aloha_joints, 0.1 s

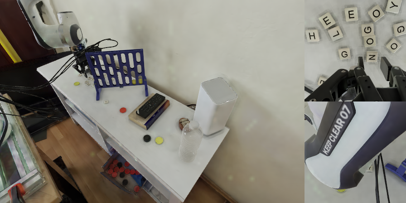R joints 14 46 12 -118 -31 161 -41, 472 279 27, -1 0 -100, -100 -7 1, 34. Camera 182 -579 569, 50 51 -70, 70 -71 -3
[0.248, 0.809, 0.216, -2.060, -0.543, 2.814, -0.713, 0.38]

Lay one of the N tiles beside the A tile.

[0.250, 0.819, 0.213, -2.054, -0.546, 2.814, -0.708, 0.37]
